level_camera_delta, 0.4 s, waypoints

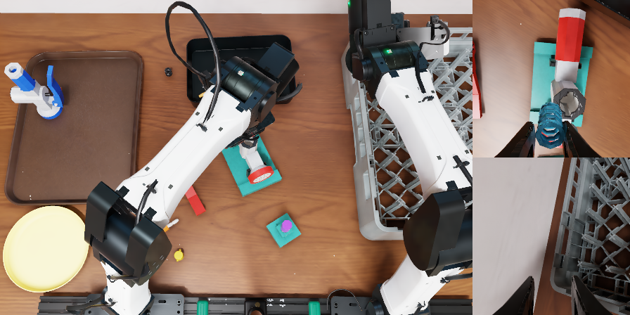R 309 637 473, 58 53 62, 19 65 -73, 24. L -1 708 313, -9 97 22, 87 -3 49, 18. Camera 898, 0 94 34, 100 0 0

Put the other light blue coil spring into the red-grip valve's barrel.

R500500500500500500501 L525514503500511502493
